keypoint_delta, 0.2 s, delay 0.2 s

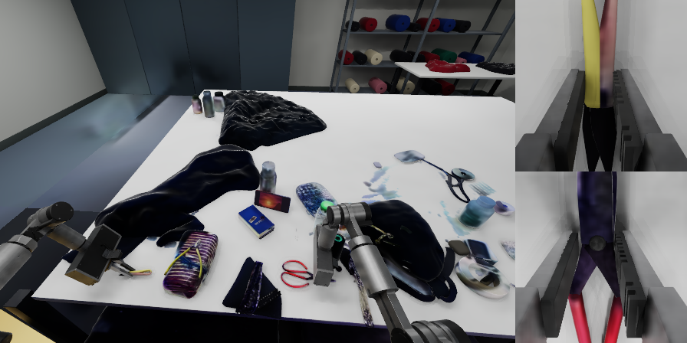R 199 748 387, 1 100 0, -19 0 -98, 18. L -440 744 399, 45 89 2, 6 -1 -100, 13. Base. Camera 763, 0 61 79, 100 0 0

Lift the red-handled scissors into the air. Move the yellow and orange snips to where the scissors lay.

R535456486492500482506500518 L500459499499501508500501489 B500500501
